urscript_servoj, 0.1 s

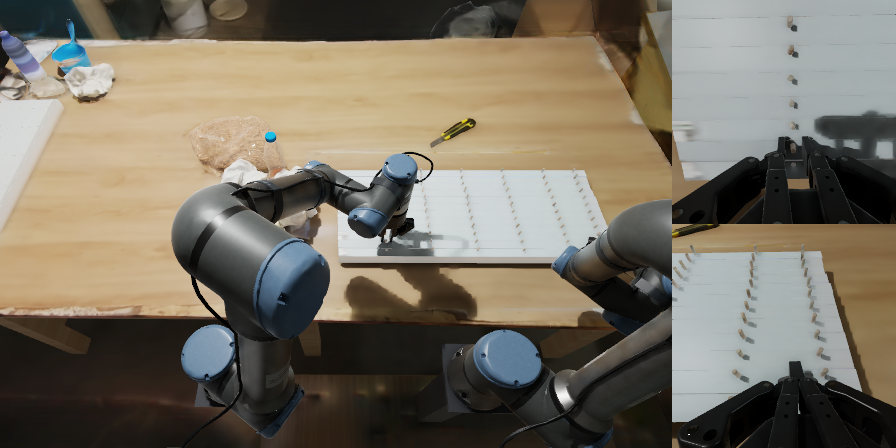R joints -136 -112 -138 14 121 -37, 356 -666 58, 71 1 -71, 1 -100 0, 0. L joints -123 -105 -114 -51 90 -35, 359 -90 62, 1 0 -100, 1 -100 0, 19. Camera -191 29 1043, 52 2 -86, 2 -100 -1
servoj([-2.3707, -1.9531, -2.4008, 0.2422, 2.1117, -0.6519]) # right
rq_move(255) # right
servoj([-2.1499, -1.8379, -1.9852, -0.8858, 1.5778, -0.6050]) # left
rq_move(199) # left

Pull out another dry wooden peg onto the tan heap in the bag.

servoj([-2.3582, -1.9600, -2.3904, 0.2480, 2.1050, -0.6406]) # right
servoj([-2.1430, -1.8518, -1.9717, -0.8891, 1.5764, -0.5972]) # left
rq_move(198) # left
